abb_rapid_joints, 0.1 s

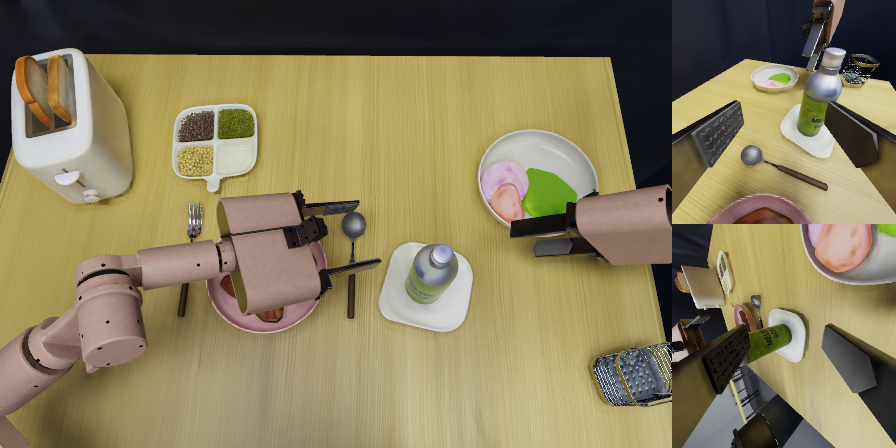R joints -35 42 33 -78 108 67 24, 498 -255 127, 12 72 -68, -12 -67 -73, 70. L joints -113 -80 142 -109 -39 49 13, 484 -3 164, 31 -86 -41, -94 -34 0, 82. Camera 261 -3 802, 35 5 -94, 4 -100 -4
T_ROB_R: MoveAbsJ [-35.4,42.1,33.4,-77.7,108.4,66.8,24.1], vmax, fine, tool0;
T_ROB_R: g_MoveTo 69.9;
T_ROB_L: MoveAbsJ [-113.2,-80.3,142.2,-108.5,-38.8,48.7,12.8], vmax, fine, tool0;
T_ROB_L: g_MoveTo 81.5;

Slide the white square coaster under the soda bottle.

Stop;
